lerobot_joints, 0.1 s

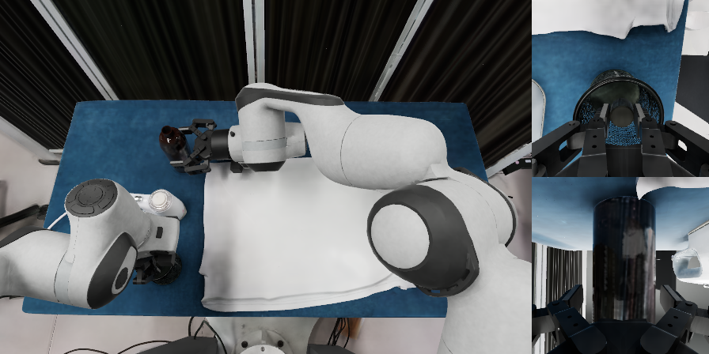R joints -4 57 40 -96 81 140 -11, 564 249 91, 0 97 -25, -100 0 0, 85. L joints -15 -17 19 -171 11 146 34, 278 254 85, -15 1 -99, -99 -7 15, 26. Camera 191 -2 857, 37 2 -93, 6 -100 0
{"right_j1.pos": -3.8, "right_j2.pos": 56.9, "right_j3.pos": 39.6, "right_j4.pos": -96.5, "right_j5.pos": 81.3, "right_j6.pos": 139.9, "right_j7.pos": -10.8, "right_grip.pos": 100, "left_j1.pos": -14.6, "left_j2.pos": -17.4, "left_j3.pos": 18.6, "left_j4.pos": -171.2, "left_j5.pos": 11.0, "left_j6.pos": 145.8, "left_j7.pos": 34.3, "left_grip.pos": 31}

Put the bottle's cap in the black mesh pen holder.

{"right_j1.pos": -3.8, "right_j2.pos": 56.9, "right_j3.pos": 39.6, "right_j4.pos": -96.5, "right_j5.pos": 81.3, "right_j6.pos": 139.9, "right_j7.pos": -10.8, "right_grip.pos": 100, "left_j1.pos": -14.7, "left_j2.pos": -17.8, "left_j3.pos": 18.7, "left_j4.pos": -171.3, "left_j5.pos": 10.7, "left_j6.pos": 145.5, "left_j7.pos": 34.4, "left_grip.pos": 5}
